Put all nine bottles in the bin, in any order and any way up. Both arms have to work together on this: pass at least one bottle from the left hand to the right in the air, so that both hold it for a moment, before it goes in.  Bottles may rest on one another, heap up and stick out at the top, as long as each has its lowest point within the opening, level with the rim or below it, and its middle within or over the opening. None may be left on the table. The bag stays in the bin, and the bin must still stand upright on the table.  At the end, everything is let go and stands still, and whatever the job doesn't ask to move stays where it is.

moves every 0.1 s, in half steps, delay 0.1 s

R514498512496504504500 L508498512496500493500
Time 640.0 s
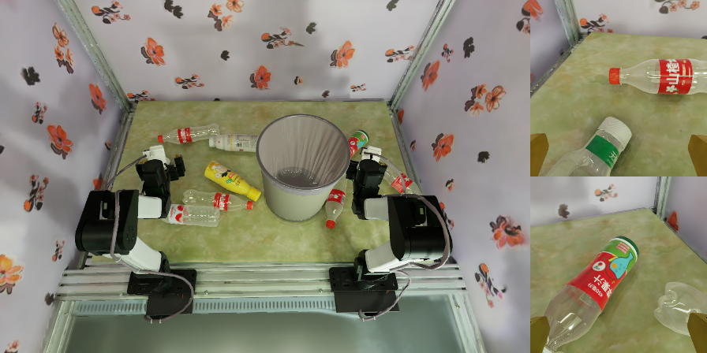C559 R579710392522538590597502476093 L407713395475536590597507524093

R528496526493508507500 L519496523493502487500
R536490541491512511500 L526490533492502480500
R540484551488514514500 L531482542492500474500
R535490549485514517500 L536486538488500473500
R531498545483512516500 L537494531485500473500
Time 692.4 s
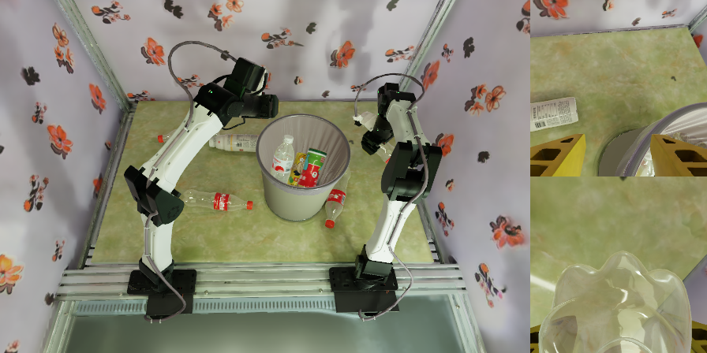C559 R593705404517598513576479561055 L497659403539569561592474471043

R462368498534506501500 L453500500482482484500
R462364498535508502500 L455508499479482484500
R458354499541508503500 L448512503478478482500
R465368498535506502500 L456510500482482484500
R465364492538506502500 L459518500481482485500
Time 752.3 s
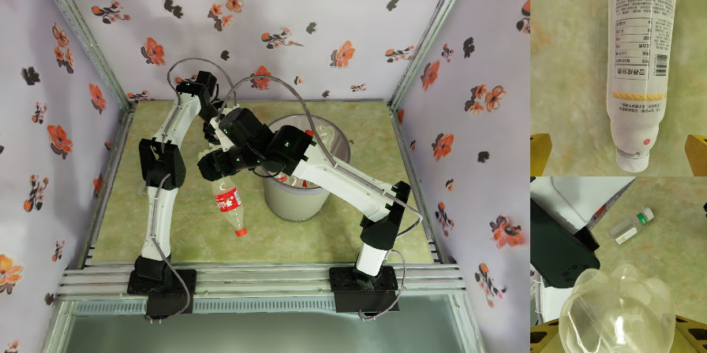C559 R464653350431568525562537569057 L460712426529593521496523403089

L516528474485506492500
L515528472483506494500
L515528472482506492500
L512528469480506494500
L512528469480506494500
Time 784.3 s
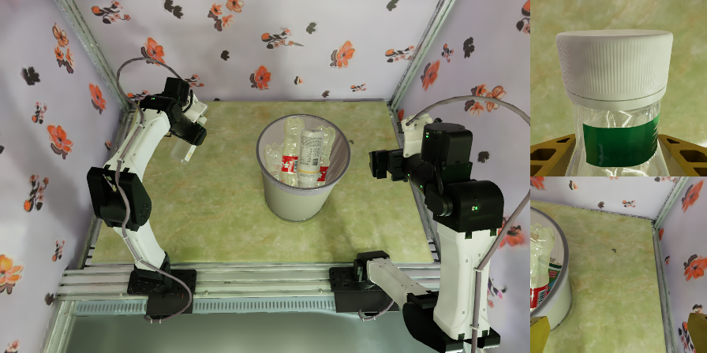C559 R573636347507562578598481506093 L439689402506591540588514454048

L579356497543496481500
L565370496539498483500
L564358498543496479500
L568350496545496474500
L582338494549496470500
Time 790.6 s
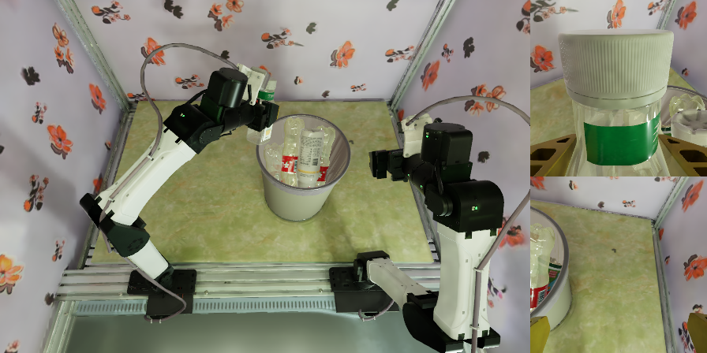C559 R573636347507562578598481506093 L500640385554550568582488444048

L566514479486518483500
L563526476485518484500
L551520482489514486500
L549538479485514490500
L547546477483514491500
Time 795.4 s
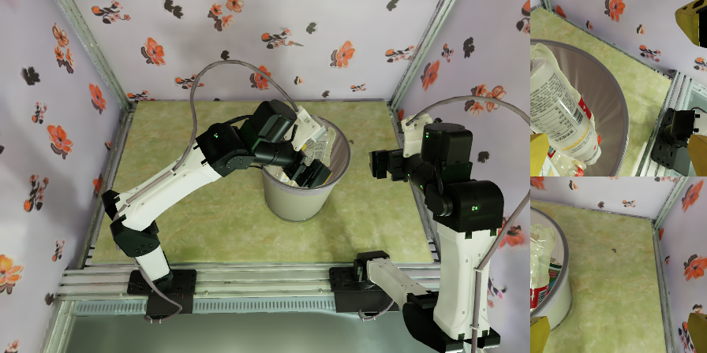C559 R573636347507562578598481506093 L528645346576560524543480412093

L484498483514508515500
L485494481515508513500
L485492484515506510500
L483490488515504510500
L483490491515504510500
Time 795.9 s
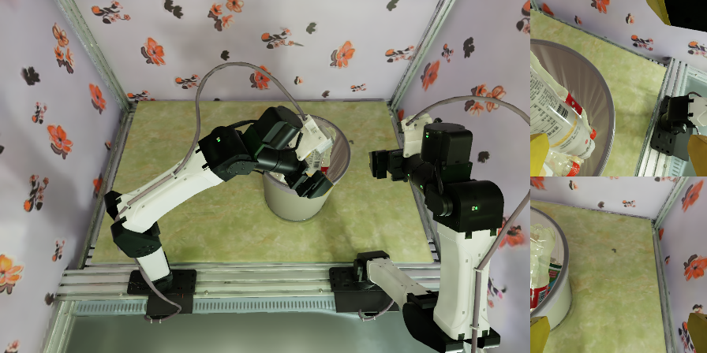C559 R573636347507562578598481506093 L528645341575563520536486408093

L483488491515504510500
L485488492514504509500
L483492500511502509500
L483494505511498509500
L481492507510496507500
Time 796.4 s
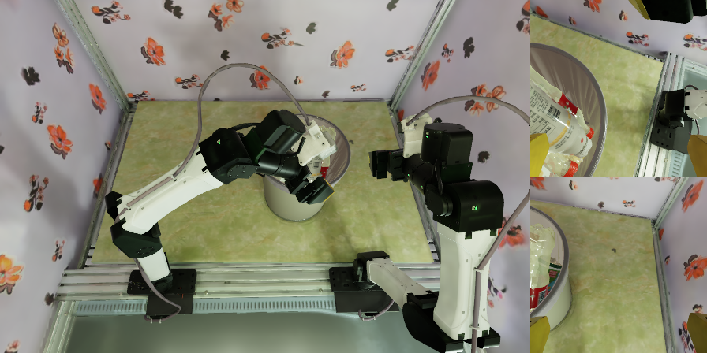C559 R573636347507562578598481506093 L529645338575564518532489406093

L481492509508496506500
L481490509508496506500
L481490509510496505500
L483490508508496503500
L487496507506498503500
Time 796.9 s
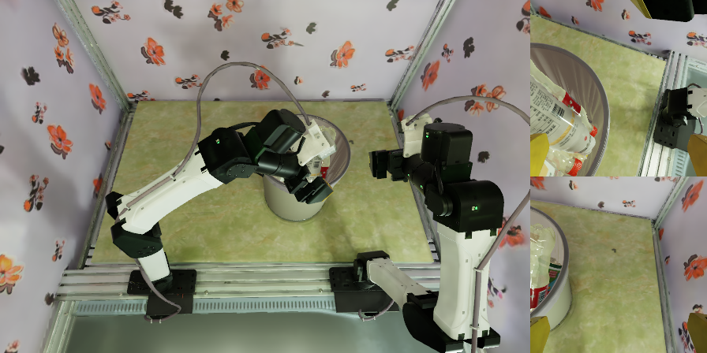C559 R573636347507562578598481506093 L528644338574564520533492406093

L490496504
L493492501
L496490501
L496490498
L499492499
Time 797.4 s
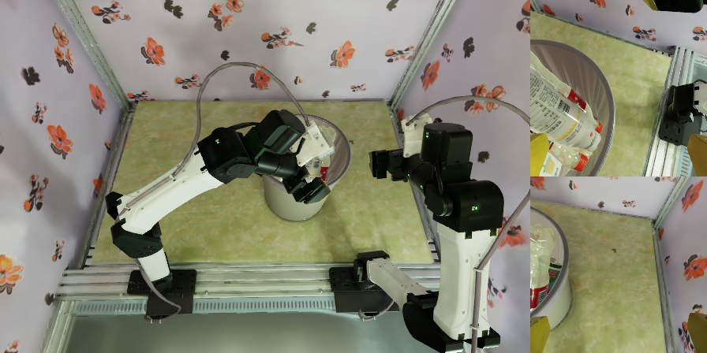C559 R573636347507562578598481506093 L527645339572566521533494406093

L499492499
L499492499
L499492499
L499492499
L499494499
L499494499
L499494499
L499494499
L500496497
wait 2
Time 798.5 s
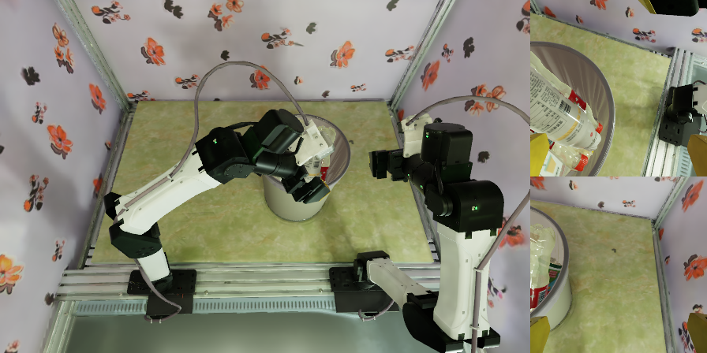C559 R573636347507562578598481506093 L527644338573565522533494406093

hold
hold
hold
hold
hold
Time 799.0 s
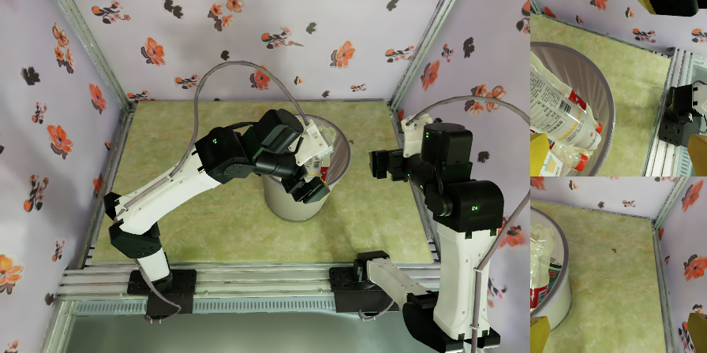C559 R573636347507562578598481506093 L527644338573565522533494406093

hold
hold
hold
hold
hold
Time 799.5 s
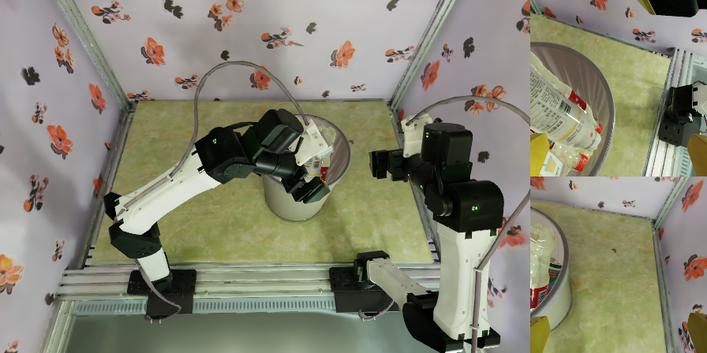C559 R573636347507562578598481506093 L527644338573565522533494406093

hold
hold
hold
hold
hold
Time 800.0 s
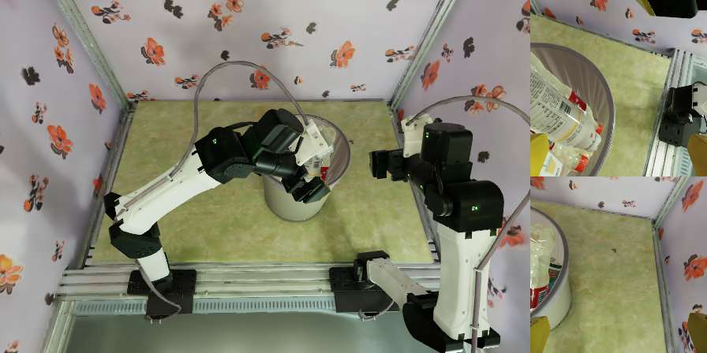C559 R573636347507562578598481506093 L527644338573565522533494406093

done
